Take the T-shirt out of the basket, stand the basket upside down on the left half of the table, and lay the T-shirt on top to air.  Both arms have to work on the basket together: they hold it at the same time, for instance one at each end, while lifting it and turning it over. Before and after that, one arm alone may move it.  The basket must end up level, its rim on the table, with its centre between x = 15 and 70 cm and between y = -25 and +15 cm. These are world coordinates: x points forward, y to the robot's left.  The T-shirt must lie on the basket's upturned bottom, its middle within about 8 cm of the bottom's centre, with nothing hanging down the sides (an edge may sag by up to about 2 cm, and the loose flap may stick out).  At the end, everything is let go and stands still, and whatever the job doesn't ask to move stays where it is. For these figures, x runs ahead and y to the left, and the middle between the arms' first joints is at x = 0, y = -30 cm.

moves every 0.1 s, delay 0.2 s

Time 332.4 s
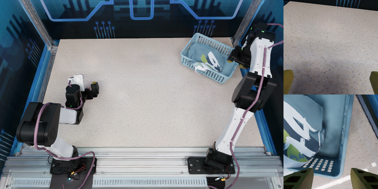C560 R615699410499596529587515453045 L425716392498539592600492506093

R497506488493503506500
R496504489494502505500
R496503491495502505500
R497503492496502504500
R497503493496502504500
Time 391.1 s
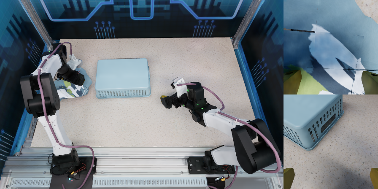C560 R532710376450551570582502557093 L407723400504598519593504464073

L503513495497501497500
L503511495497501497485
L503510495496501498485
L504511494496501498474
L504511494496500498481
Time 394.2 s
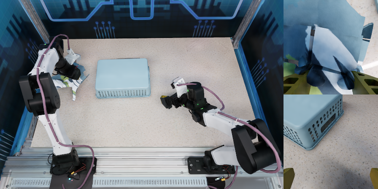C560 R532710376450552570582502557093 L407715401507598518593500463046

L501480497
L501481499
L501483500
L501486500
L500489501
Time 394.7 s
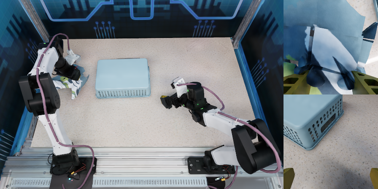C560 R532710376450552570582502557093 L408714399507599514593499463046

L499493502
L499497502
hold
hold
hold
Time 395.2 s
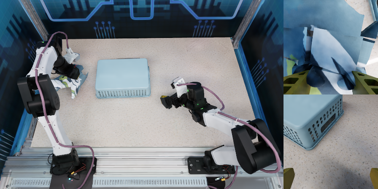C560 R532710376450552570582502557093 L408710399507598516593500463046

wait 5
L501485500500496500490
L502469499500492500490
L508452500500487500490
L513446497498484500490
L525449497500483499490
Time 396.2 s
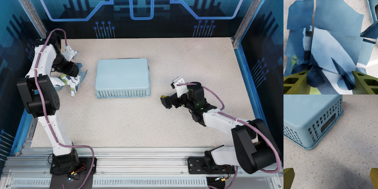C560 R532710376450552570582502557093 L407704401506598519594501466046

L534458496501482498490
L539476497501482497490
L539482500502482497490
L531484504503484498490
L531487507504484498490
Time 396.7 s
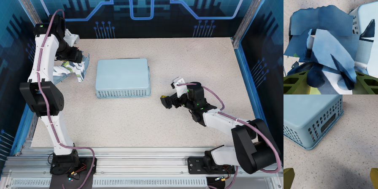C560 R532710376450552570582502557093 L419684403503596527599501483046

L534492509503484498490
L534501508501485497490
L537510507499488498490
L537521507496491499490
L539528508494493500490
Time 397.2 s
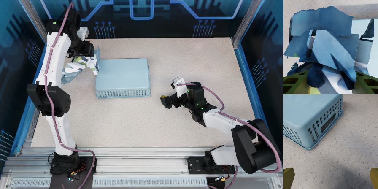C560 R532710376450552570582502557093 L434676405503594535600498497046

L529528509495495501490
L529530509495496501490
L530530508495496501490
L537532510495496501490
L532530510496497501490
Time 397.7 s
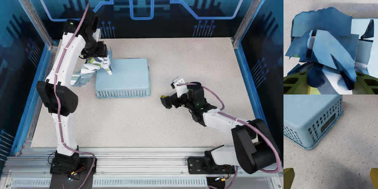C560 R532710376450552570582502557093 L448679405504594533600495501046

L532532508496497502490
L531533508496497502490
L536537510496497502490
L541543510495498502490
L538546509495498503490
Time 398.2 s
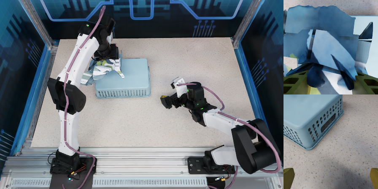C560 R532710376450552570582502557093 L461685406505595531600495502046

L530543509495497503490
L522540509496497504490
L516536509496496504490
L512535507496497504490
L511534505496498504490
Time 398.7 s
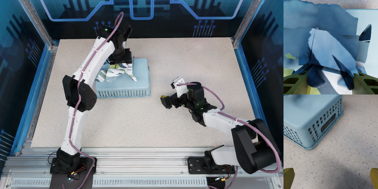C560 R532710376450552570582502557093 L475694407505596527600494502046

L507531503496498504490
L506530503496499504490
L506532504496499504490
L506534504496499505490
L507536504495499505490
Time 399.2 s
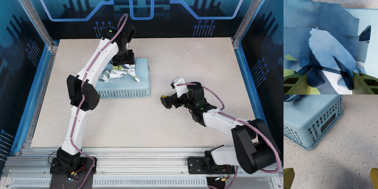C560 R532710376450552570582502557093 L477696407504596526600495503045

L507538505495499505490
L506539505495499505490
L502539503494499505490
L501539503494499506490
L501539503494499506490
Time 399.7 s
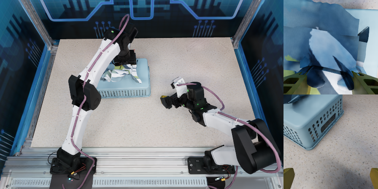C560 R532710376450552570582502557093 L479697407505596527600494503045

L501538503494499506490
L501538503494499506490
L501538503494500506490
L499537502494500506490
L499535501494500506490
L499536500494500506490
L499535500494500506490
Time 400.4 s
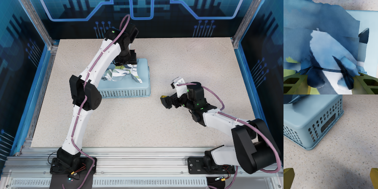C560 R532710376450552570582502557093 L480698408505596527600494504045

L499521501497500504526
L499506501499500503526
L499506501499500502523
L499504500
L499497498500500501500
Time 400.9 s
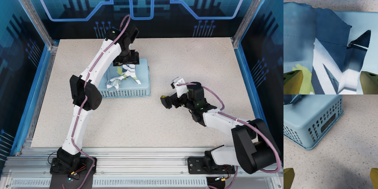C560 R532710376450552570582502557093 L480698409504596528600495504069

L499491498502500500500
L498482496504500499500
L497472495506500498500
L490455488508500496500
L484439482510500495500
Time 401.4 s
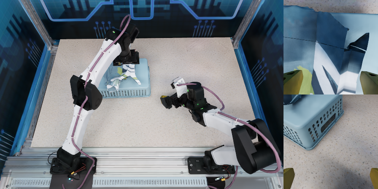C560 R532710376450552570582502557093 L480698409503596528600495504069

L474436473509500496500
L467441469508500497500
L465459466504501499500
L465473472
L470482478
